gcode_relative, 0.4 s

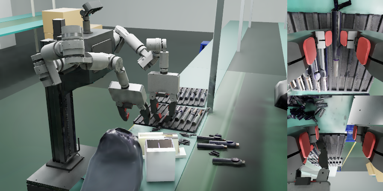R 316 -63 83, -1 55 -84, -100 0 1, 106. L 425 86 29, 0 -1 -100, -100 3 0, 23. Camera 935 -1681 852, -32 88 -34, 94 34 0

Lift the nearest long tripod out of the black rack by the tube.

T1 G91 G1 X0.0 Y0.0 Z0.0 A0.0 B0.0 C0.0 S105.8
T2 G91 G1 X0.0 Y0.0 Z0.0 A0.0 B0.2 C-0.1 S25.0
